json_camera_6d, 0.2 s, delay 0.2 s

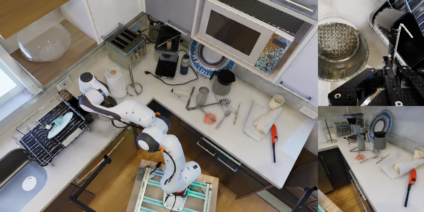R -478 -20 1464, -25 40 88, -96 4 -29, 9. Camera 1502, 0 -49 -87
{"arm": {"position": [-0.478, -0.020, 1.464], "rotation": [0.149, 0.915, -0.374, -0.957, 0.038, -0.287], "gripper": 0.009}}

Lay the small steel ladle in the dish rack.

{"arm": {"position": [-0.568, -0.013, 1.416], "rotation": [-0.371, 0.786, -0.495, -0.765, -0.561, -0.316], "gripper": 0.000}}
